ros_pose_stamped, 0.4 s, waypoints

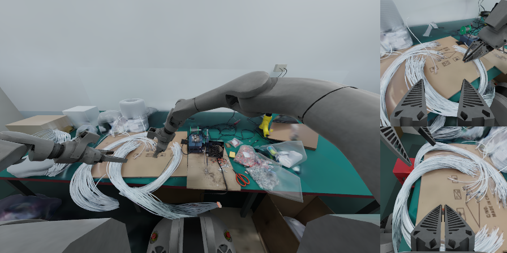R 396 240 90, 14 47 -87, 99 -7 12, 7. L 333 419 144, 61 -36 -71, -50 -87 0, 119. Base. Camera -129 24 586, 88 -2 -47, -2 -100 1
right_pose: {position: {x: 0.3965, y: 0.2396, z: 0.0902}, orientation: {x: -0.695, y: -0.672, z: -0.222, w: 0.126}}
right_gripper: {position: 0.0074}
left_pose: {position: {x: 0.3327, y: 0.4194, z: 0.1438}, orientation: {x: 0.893, y: -0.238, z: 0.370, w: 0.101}}
left_gripper: {position: 0.1192}
base: {forward: 0.0000, left: 0.0000, turn_left: 0.000}

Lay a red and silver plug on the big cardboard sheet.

right_pose: {position: {x: 0.4045, y: 0.2678, z: 0.0630}, orientation: {x: -0.673, y: -0.692, z: -0.229, w: 0.129}}
right_gripper: {position: 0.0032}
base: {forward: 0.0000, left: -0.0001, turn_left: 0.000}
